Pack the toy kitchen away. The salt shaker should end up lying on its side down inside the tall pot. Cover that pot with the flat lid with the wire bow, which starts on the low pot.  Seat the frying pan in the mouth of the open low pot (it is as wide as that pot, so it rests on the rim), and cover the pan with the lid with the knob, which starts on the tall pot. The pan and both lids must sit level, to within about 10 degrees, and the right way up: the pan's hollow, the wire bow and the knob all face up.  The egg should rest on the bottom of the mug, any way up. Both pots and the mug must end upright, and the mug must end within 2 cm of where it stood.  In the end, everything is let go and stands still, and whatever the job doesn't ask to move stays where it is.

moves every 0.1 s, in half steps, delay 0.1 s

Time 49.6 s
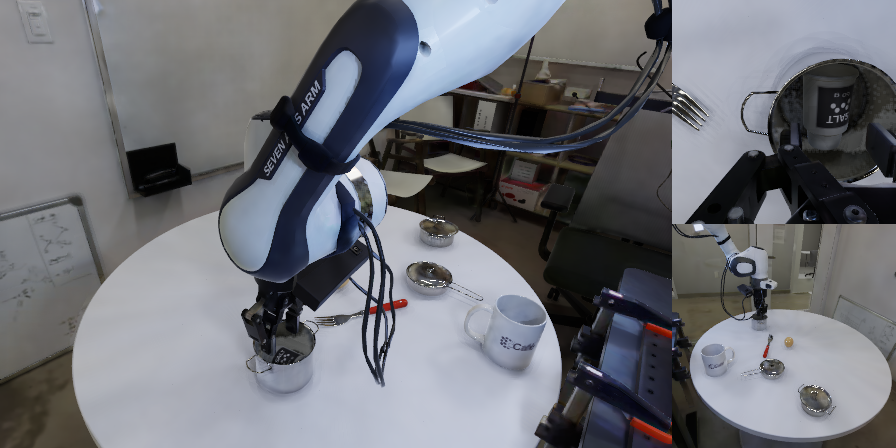C528 R484608361497600502447500415052e559467314

R571422567499488493500
R604462597497484492500
R631490617498480490500
R639500628497478492500
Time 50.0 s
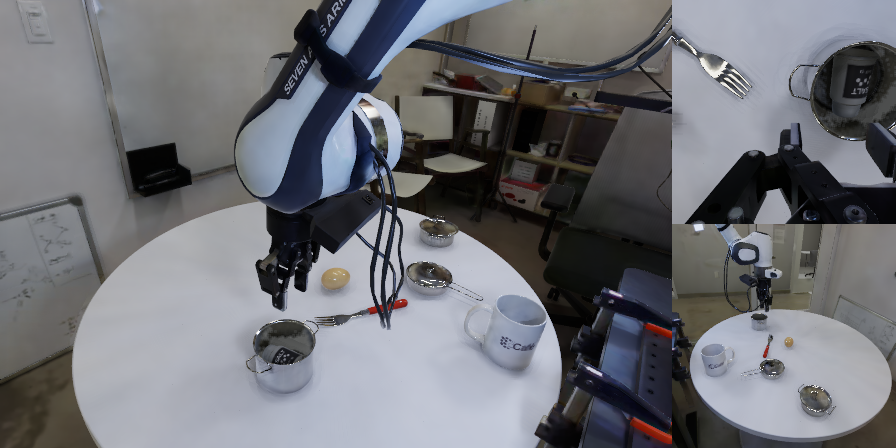C528 R492600374498600501453500412052e564459319

R635498628498476495500e538464589
R627496622499474497500e542466590
R620494614498474499500
R615492609498474499500
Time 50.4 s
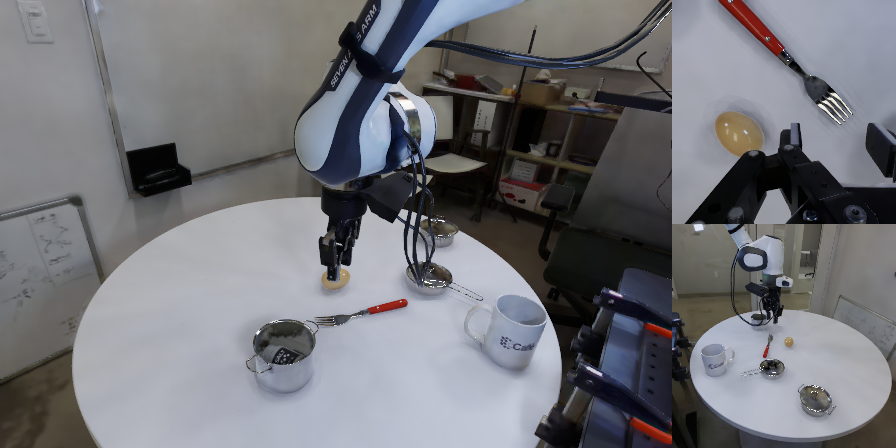C528 R511602397500600501463501407052e567457332

R612492610498474499500
R612492610500474500500
R612494612500474500500
R609496613500474500500
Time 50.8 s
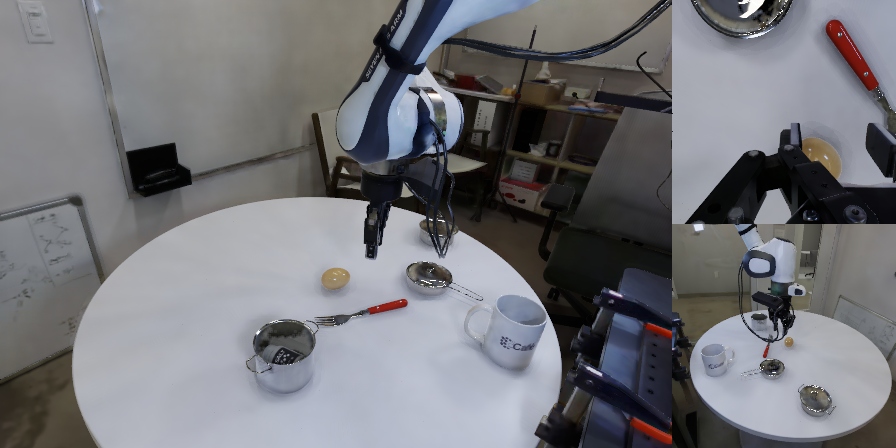C528 R528603417500600501475501403052e572457344

R605498616498474499500
R601498620498474499500
R599504624498474499500e553518587
R601510625496474498500e553528590
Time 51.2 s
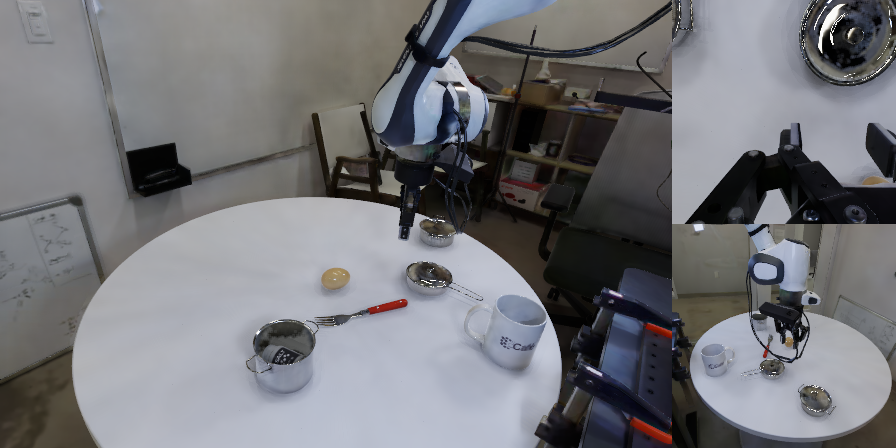C528 R545602436499600502486502401052e579458356

R601516625496474498500
R600516626496474496500
R595518624496476496500
R587518620496476496500
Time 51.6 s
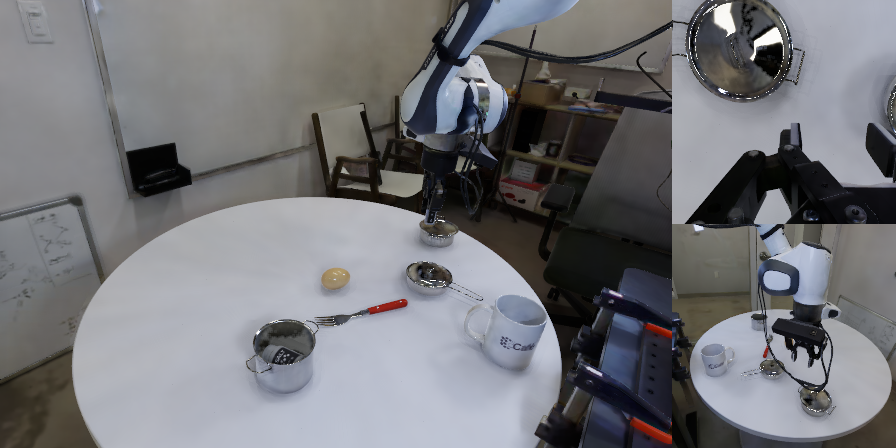C528 R562603456498600502498502400052e587463368

R568516597495480497500
R552516575495482497500
R526512542496488496500
R507510517496492496500
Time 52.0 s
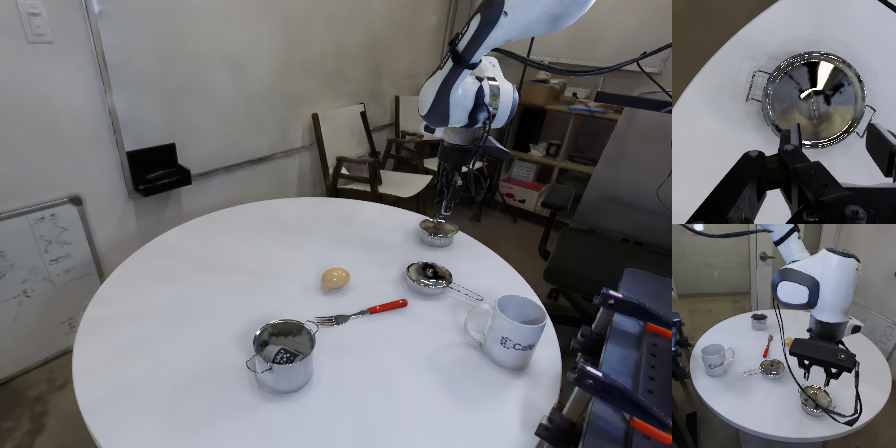C528 R573605470498600502506502400052e592468376

R496506500496494496500
R495504493496496496500
R499502493496496496500
R505500494496498496500
